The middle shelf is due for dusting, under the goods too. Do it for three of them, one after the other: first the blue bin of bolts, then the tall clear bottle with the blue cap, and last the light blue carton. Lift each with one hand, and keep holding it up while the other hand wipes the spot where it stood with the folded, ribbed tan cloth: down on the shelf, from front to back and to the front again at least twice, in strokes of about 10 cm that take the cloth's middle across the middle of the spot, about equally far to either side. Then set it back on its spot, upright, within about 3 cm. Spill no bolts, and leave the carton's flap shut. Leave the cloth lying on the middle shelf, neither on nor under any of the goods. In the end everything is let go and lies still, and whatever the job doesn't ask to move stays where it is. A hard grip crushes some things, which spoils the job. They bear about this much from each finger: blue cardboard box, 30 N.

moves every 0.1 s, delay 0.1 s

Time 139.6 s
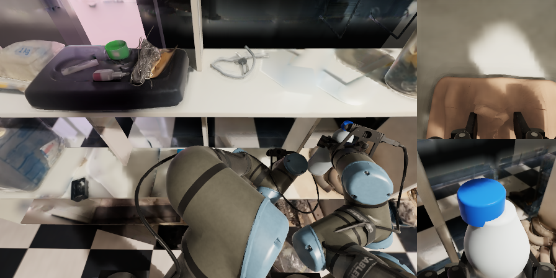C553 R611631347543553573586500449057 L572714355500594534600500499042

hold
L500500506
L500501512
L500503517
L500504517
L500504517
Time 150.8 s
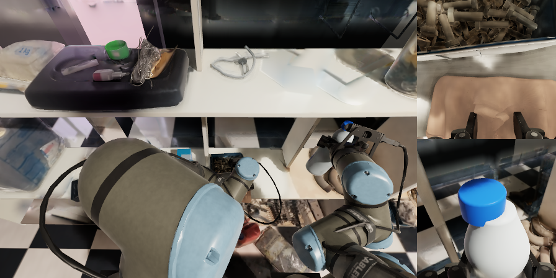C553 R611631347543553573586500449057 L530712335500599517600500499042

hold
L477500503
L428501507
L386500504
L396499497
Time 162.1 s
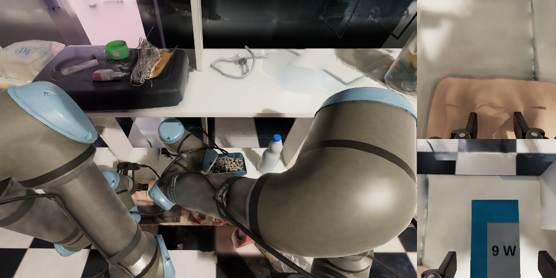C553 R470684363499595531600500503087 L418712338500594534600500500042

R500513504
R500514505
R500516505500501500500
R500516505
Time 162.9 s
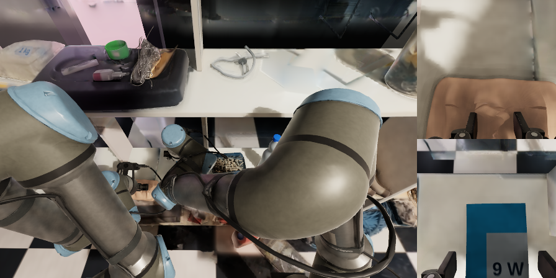C553 R470694366499595531600500502087 L418712338500594534600500500042

R500511504
R500509503
R500508503
R500505502
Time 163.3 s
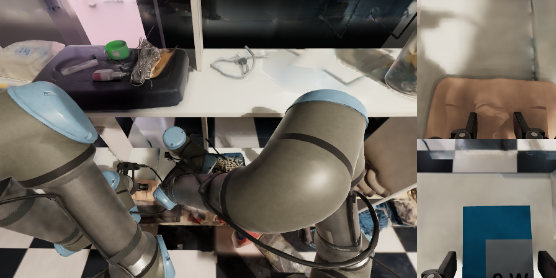C553 R470698367499595531600500502087 L418712338500594534600500500042

R500502501500500500480
R500501500500500500480
R500501500500500500480
hold
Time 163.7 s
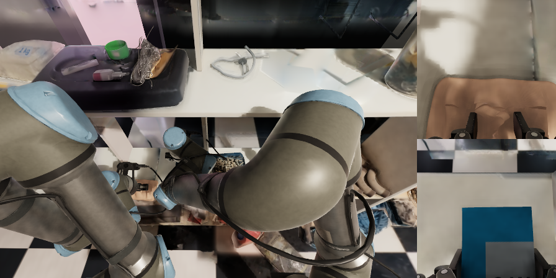C553 R470698368499595531600500502068 L418712338500594534600500500042

hold
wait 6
R501492497
R502483493
R505473478
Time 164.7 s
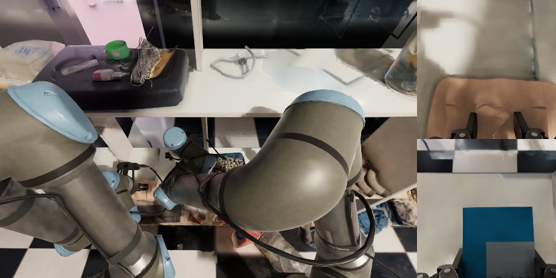C553 R470696367499595531600500502068 L418712338500594534600500500042

R506469464
R510467455
R512466454
R521465459
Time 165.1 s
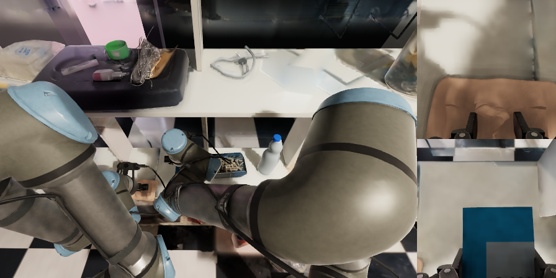C553 R474685353499595531600500502068 L418712338500594534600500500042

R528464463
R536465471
R540466474
R542466477
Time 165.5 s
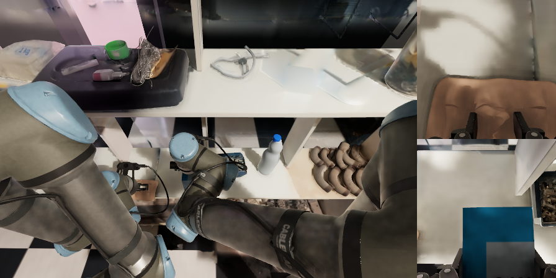C553 R485673341499595531600500502068 L418712338500594534600500500042

R543466477
R542467478
R541469479
R533475483
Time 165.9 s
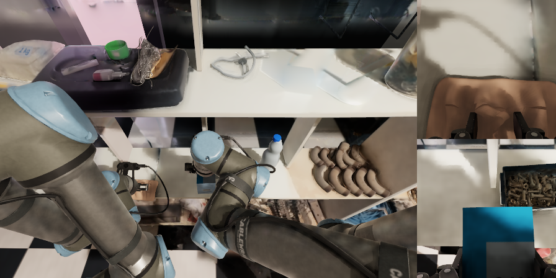C553 R501661333499595531600500502068 L418712338500594534600500500042

R526480487
R514490493
R506496497
hold
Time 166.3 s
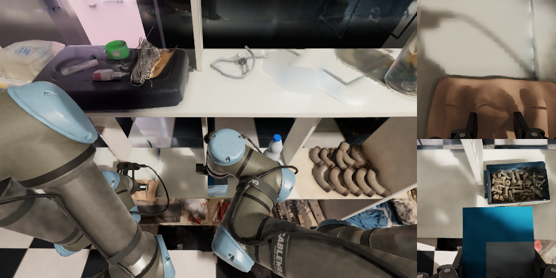C553 R507656330499595531600500502068 L418712338500594534600500500042

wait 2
L512500504
L540500512
L567500518
L565501515
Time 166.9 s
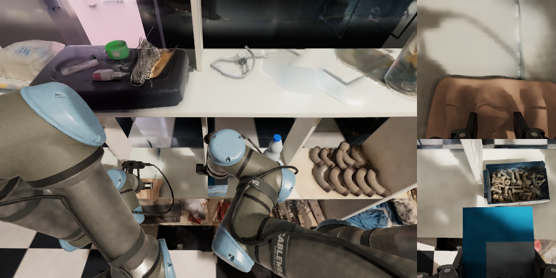C553 R507656330499595531600500502068 L430712342500594534600500500041

L536501507
L510501501
hold
hold
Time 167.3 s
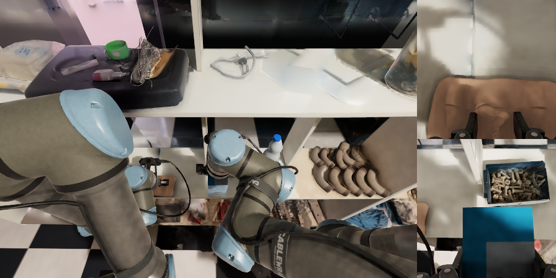C553 R507656330499595531600500502068 L439712344500594534600500500041

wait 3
L507501504
L526502515
L551503527
L571502531
L574500526
